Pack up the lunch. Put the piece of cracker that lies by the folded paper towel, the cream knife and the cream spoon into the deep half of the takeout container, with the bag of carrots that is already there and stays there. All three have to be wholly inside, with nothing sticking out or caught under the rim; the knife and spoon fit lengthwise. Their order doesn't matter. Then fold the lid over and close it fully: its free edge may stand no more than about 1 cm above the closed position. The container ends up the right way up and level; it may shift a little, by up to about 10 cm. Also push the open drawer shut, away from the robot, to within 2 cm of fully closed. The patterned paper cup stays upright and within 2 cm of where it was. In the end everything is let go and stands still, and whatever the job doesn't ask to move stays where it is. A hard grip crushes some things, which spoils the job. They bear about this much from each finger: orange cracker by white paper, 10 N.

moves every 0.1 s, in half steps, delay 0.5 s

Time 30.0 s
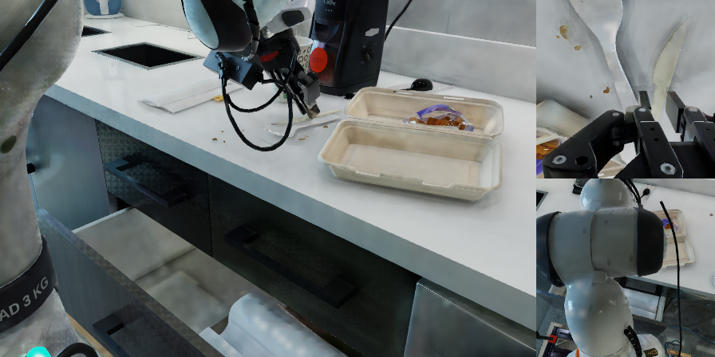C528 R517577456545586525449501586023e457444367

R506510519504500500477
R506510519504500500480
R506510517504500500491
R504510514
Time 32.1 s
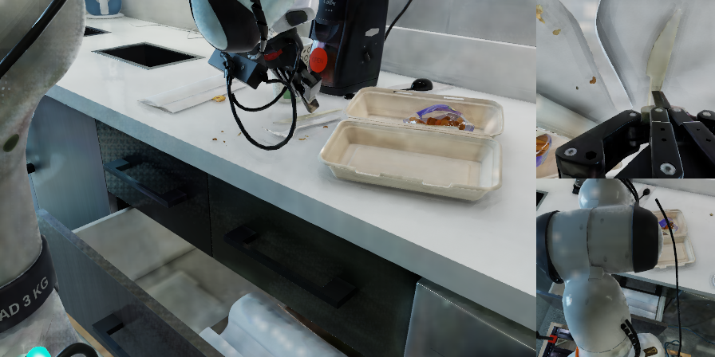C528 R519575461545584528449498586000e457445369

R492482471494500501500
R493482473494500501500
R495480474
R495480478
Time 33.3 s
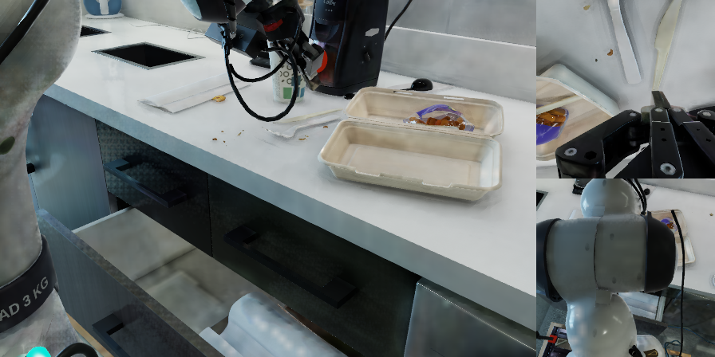C528 R519564456545585527449499586000e455439359

R503504506
R503504506
R503504506
R503502506
R503502506
R503500508
R503500506
R502500504
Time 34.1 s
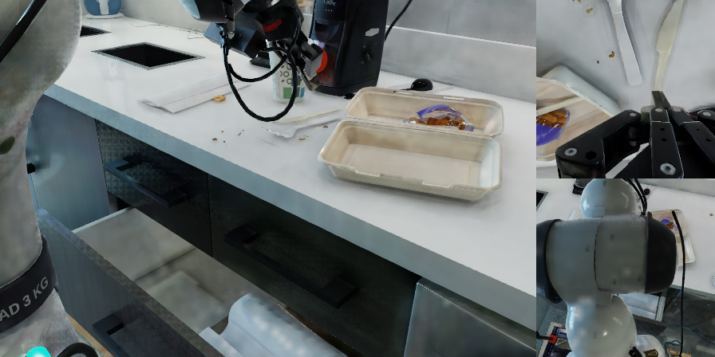C528 R518565456545585527449500586000e454439359

R500500502
hold
hold
hold
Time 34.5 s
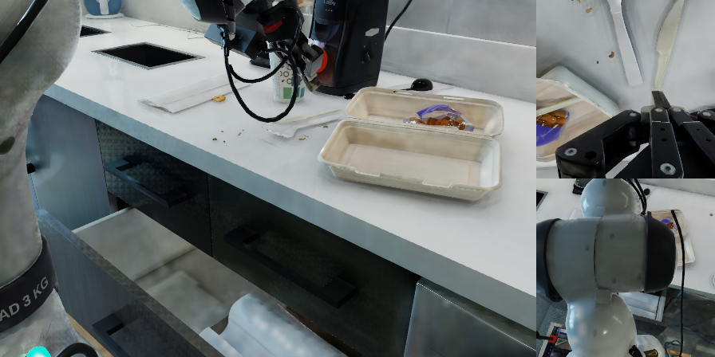C528 R519565456545585527449500586000e455439359

R501514508502500498525
R504528514502500498525
R504530516502500498521
R504534520502500498512
R504532520
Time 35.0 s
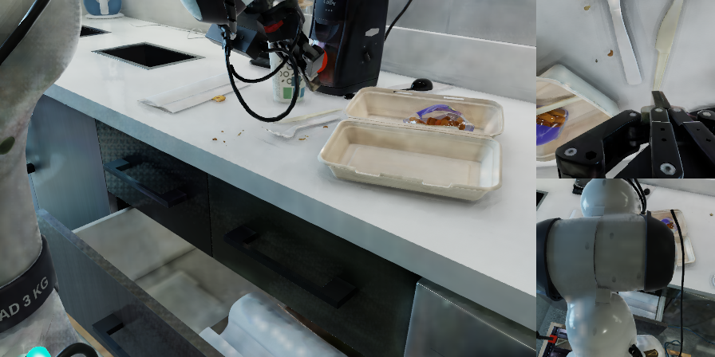C528 R519565456545585527449500586000e455439360

R504528520
R502522516
R502518514
R501516512
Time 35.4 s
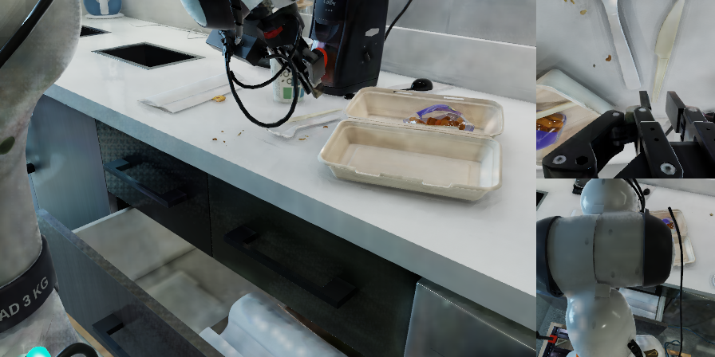C528 R519569457546585526449500586025e456441363

R501516512
R500516512
R499512510
R501508508
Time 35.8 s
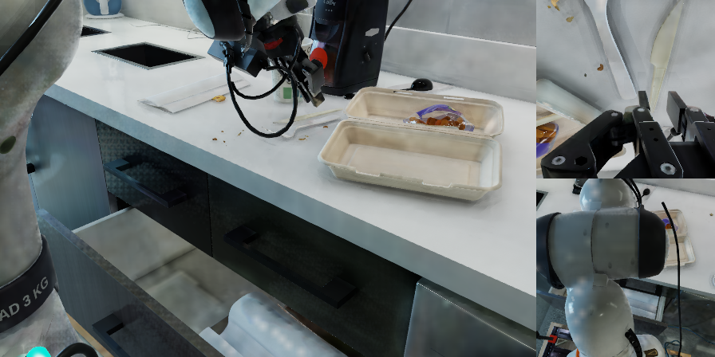C528 R519572459546585526450501586025e456443366

R501502506
R502500504
hold
hold
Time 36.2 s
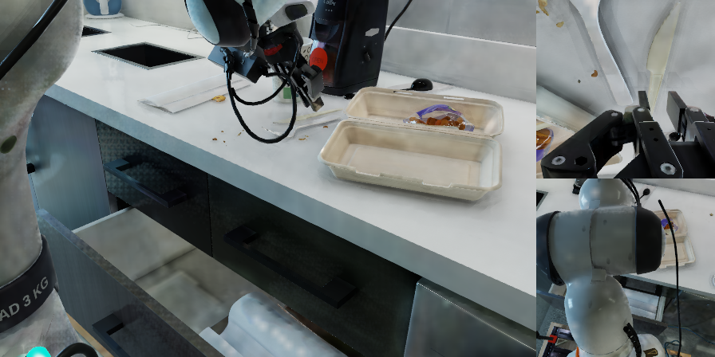C528 R519575460546585526450501586025e457444368

hold
hold
hold
hold
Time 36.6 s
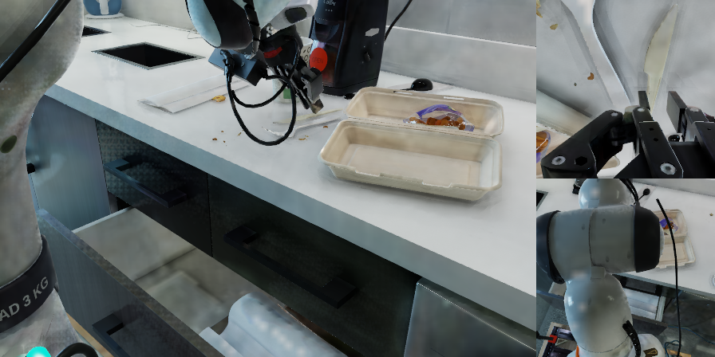C528 R519576461546585526450500586025e457445370

hold
hold
R502502500502500498500
R504506501
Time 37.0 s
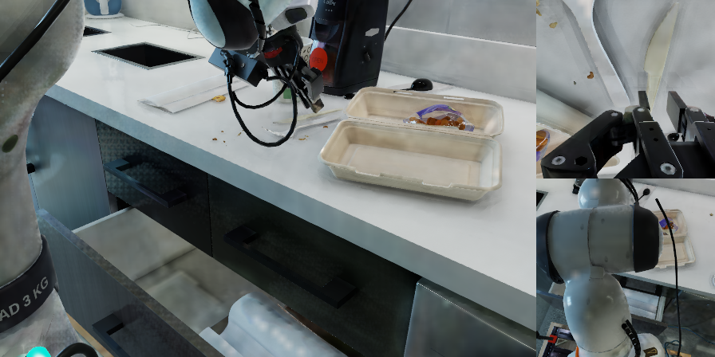C528 R519576461546584527449500586025e457445370

R504510501
R504512503
R502512504
R502510502
R500510502
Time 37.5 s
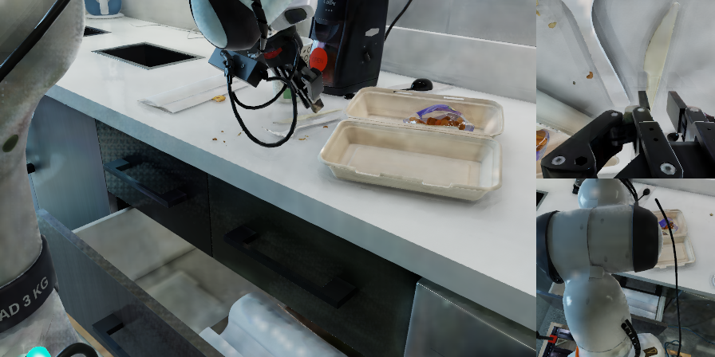C528 R519576461547584528449500586025e457445370

R500508502
R500508502
R500508502
R500510500
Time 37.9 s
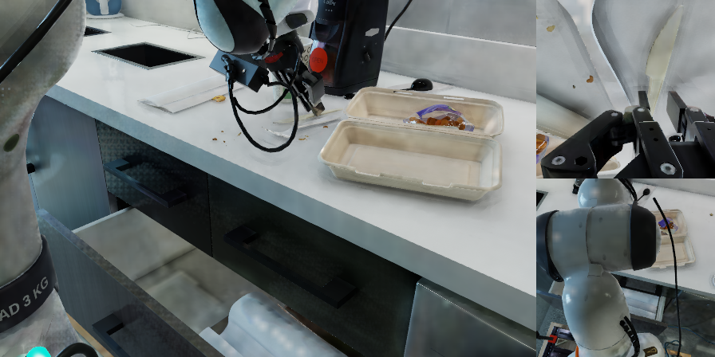C528 R520577461547584528449500586025e457446371

R500512500
R500516500
R500500500
hold
